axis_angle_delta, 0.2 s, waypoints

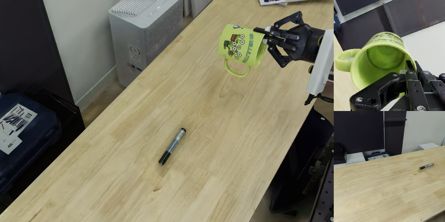R 432 -338 302, 100 -1 -10, 9 -41 91, 6. Camera 294 363 862, 30 -55 -78, -88 -48 0

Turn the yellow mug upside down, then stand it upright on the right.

position: 2.7 -0.8 -3.8; rotation: 0.05 0.93 0.37 23.5; gripper: 0.0
